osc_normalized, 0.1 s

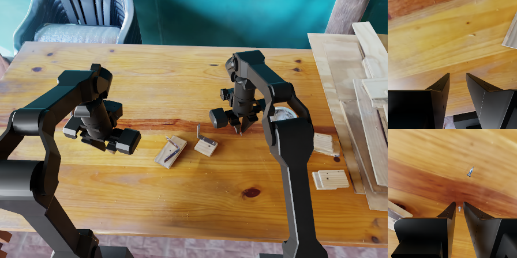R 427 -129 13, -14 -4 -99, 32 -95 0, 12. L 295 237 81, 0 0 -100, -26 -97 0, 25. Camera -115 -11 739, 60 3 -80, 5 -100 0

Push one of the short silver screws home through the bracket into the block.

[0.000, 0.000, 0.000, 0.000, 0.000, 0.000, 0.97, 0.000, 0.000, 0.000, 0.000, 0.000, 0.000, 0.40]
